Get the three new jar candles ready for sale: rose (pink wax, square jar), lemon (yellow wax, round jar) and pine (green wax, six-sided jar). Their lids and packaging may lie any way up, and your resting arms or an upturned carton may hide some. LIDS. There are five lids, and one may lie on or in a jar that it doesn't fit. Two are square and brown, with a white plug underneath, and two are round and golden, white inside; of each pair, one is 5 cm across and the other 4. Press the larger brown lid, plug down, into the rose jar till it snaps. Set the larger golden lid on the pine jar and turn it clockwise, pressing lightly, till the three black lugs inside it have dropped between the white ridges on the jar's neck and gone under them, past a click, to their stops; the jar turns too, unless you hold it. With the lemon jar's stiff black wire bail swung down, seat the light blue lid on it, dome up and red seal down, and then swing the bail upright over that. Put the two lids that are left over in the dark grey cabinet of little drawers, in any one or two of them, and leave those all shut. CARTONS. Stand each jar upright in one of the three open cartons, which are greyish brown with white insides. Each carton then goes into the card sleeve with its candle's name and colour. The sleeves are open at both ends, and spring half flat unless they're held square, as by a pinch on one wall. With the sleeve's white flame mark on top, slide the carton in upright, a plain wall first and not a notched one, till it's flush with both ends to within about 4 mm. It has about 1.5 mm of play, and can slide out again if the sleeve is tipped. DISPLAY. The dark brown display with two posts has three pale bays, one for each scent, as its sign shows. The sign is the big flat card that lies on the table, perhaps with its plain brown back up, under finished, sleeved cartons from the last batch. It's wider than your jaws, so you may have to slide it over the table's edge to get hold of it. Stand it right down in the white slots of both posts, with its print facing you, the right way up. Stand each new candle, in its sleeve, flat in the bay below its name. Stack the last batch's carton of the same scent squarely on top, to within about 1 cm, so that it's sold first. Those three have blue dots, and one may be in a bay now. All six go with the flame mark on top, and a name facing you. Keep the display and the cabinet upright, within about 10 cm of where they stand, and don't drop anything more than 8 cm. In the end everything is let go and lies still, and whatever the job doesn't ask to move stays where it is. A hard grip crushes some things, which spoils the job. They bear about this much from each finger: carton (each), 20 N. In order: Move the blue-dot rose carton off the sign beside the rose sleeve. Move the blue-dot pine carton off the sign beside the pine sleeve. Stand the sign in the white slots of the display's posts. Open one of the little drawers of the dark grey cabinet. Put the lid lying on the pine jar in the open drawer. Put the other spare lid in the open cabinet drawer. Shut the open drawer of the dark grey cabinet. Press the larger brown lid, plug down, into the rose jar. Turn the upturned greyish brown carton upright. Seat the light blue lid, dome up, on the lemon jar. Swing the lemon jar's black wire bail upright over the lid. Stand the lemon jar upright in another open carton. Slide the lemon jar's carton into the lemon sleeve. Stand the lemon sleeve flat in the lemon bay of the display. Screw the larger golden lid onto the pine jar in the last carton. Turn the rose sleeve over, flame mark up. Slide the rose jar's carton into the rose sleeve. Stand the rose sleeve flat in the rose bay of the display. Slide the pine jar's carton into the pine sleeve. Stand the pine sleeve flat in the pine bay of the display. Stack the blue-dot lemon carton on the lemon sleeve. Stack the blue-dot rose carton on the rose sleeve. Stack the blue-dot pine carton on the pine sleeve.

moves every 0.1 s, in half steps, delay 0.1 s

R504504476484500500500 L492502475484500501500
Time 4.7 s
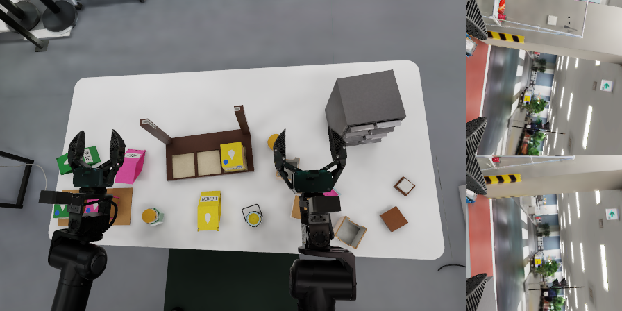C574 R518653310498492600600508503095e516660158 L389655315505488599599487493095e370659164

R507506451468500499500 L483504449468500505500
R512496437463500495500e572470451 L480492434465502507500
R512496435465500495500e577470465 L480492434463502508500e438464460
R508498437465498493500 L478492436463500508500e446468477
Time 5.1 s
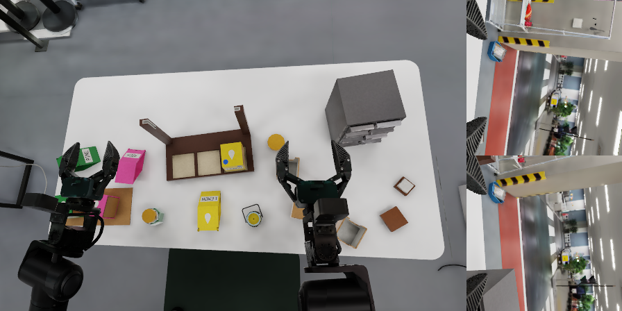C574 R520656301499514599600509500095e522658152 L386658306506511599599487496095e363655158

R510500439463498495500 L478492440465500507500
R515498446464500497500 L477496446465502507500
R520496454465502495500e521508556 L473496450465502507500
R518496460468502497500e510514583 L470494461467500509500
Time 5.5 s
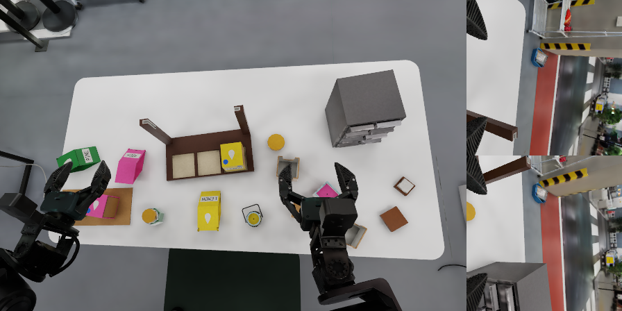C574 R520659288497543590600507500095e529656155 L383660292507540591599490497095e355651158

R523500464467500495500 L469496467469498509500
R523502472468502497500 L469500473469500507500
R524506478468502497500 L468506479466500505500e437468580
R525528470458500498500e651416528 L466512485466500505500e389426557
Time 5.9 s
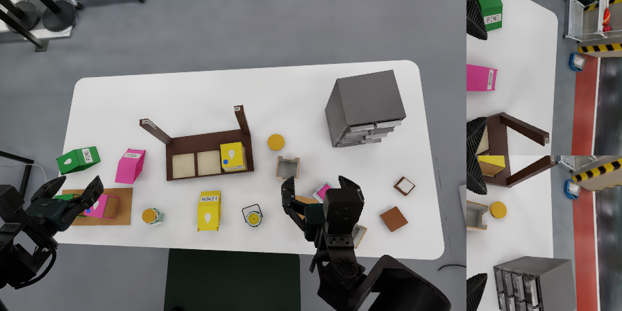C574 R522661280498562579600505498095e534655171 L379662283506563577600494498095e353652172

R525536466451500497500e668386518 L468530479461502508500
R533546463449500493500e651374522 L474536476459502508500
R525544468455498492500 L474536480461502508500e410390547
R515524485475500494500 L483522490476500504500e436412524
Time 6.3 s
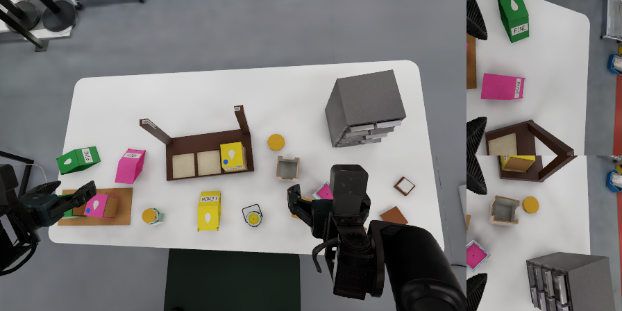C574 R525667274498582557600504497095e559638176 L375667278505582557600496498095e334637182

R513518491480500496500e548430518 L481520488478500506500
R509522485476500498500e550416521 L490524483474502504500
R521520486477500494500 L483520490476502506500e467422535
R509512491488500497500 L489510495488502503500e472434519
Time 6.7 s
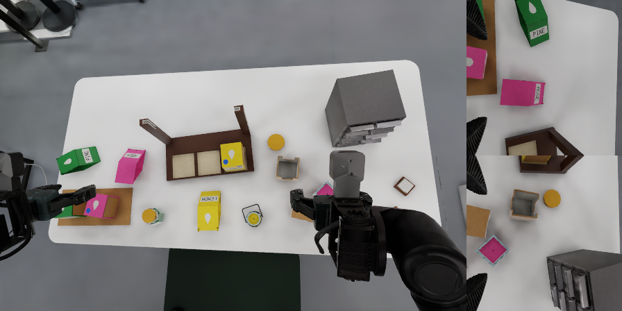C574 R527671271500591542600502497095e569623181 L373672275503591542600498498095e325622188

R508508495490500499500e521452514 L485508493490500503500
R505510493488500499500e522444518 L491512491486500501500
R515510493486500495500 L489512493486500503500
R507512491486500499500 L489510495486500503500e496472524
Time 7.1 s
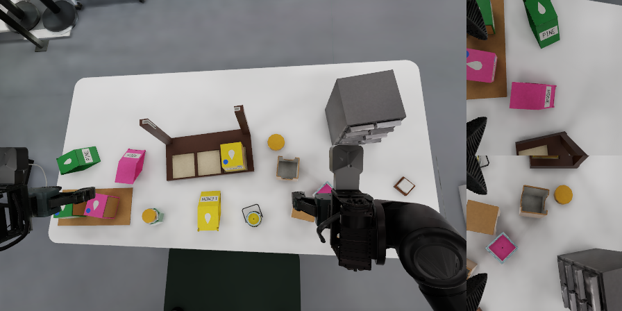C574 R528674269500594534600501497095e573615185 L371674273502594534600499497095e322614192

R505510493488500499500e506474522 L491510495486500501500e496470524
R504508496490500499500e506470520 L490508497490500503500
R508502499494502497500 L494504501
R504500502
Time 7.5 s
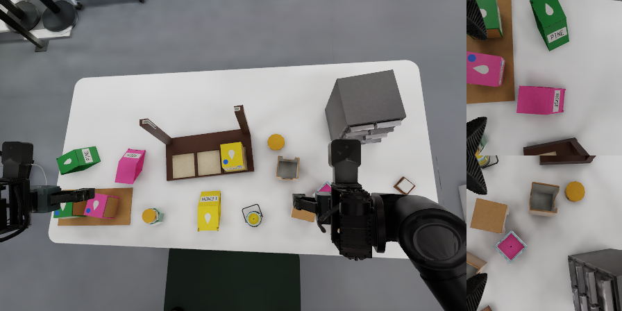C574 R529675267500597526600500498095e573611188 L369675272501596526600500497095e322611196

hold
hold
hold
L492522479498506500477
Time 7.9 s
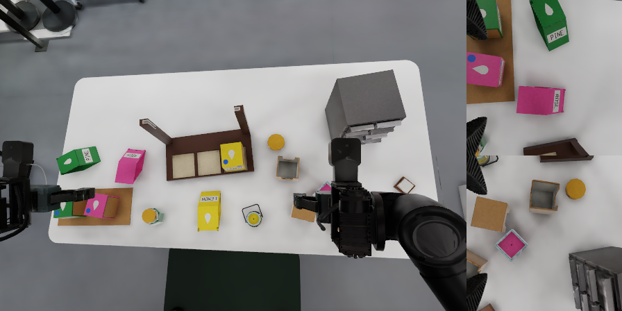C574 R529675267501597525600499497095e573611189 L369676272501597526600500497095e321610195

L486540461498510500477
L482544456498510500479
L487528469500506500489
L488524475500506502500
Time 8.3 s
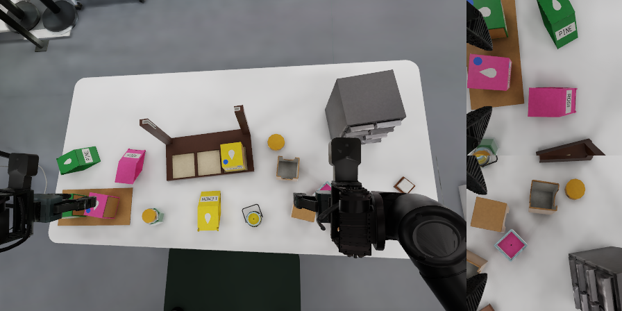C574 R529675267501597525600499497095e573611189 L367682267503597526600499491072e319607191

L492524475498506502500
L492522475498506500500
L494518480e491454493
L492514483500504502500
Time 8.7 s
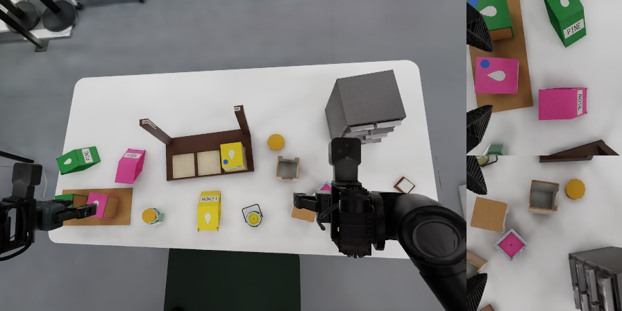C574 R529675267501597525600499497095e573611189 L366686263504597526599499488071e317601188

L494514482
L495512486498504500500
L497512488e499470508
L497512490500502500500e499482506
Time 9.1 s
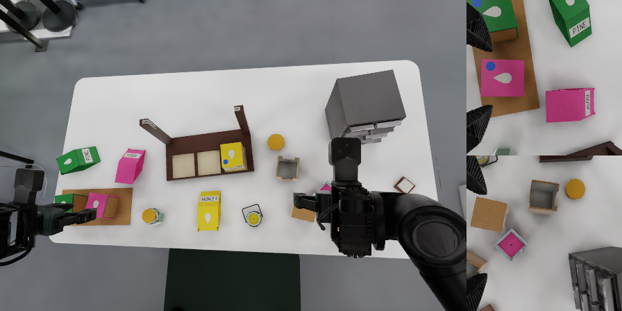C574 R529675267501597525600499497095e573611189 L364689260504597525599500486071e317597187

L499512488e503532486
L503508488
L509498505
L501496506
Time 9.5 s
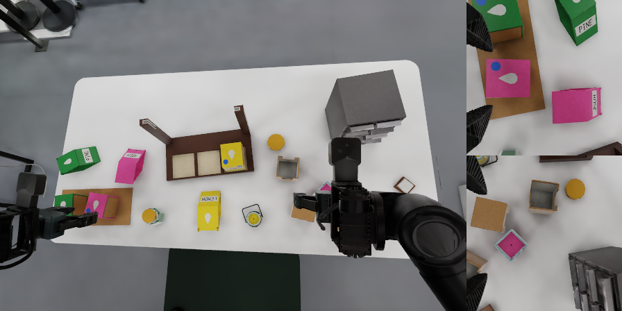C574 R529675267501597525600499497095e573611189 L364690258504597525599500484071e317599185

hold
hold
hold
L501518508
L501534512
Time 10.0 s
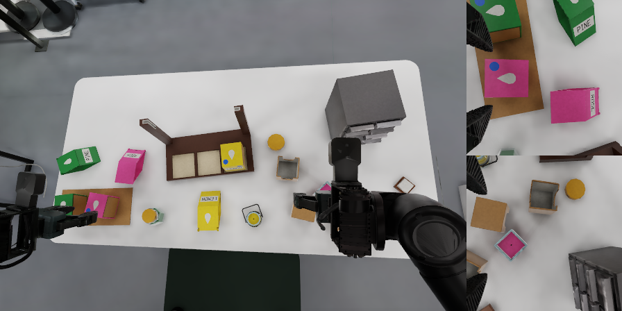C574 R529675267501597525600499497095e573611189 L364691259504597526599500484071e317600185

L496532504
L507524507
L505520510
L505522506
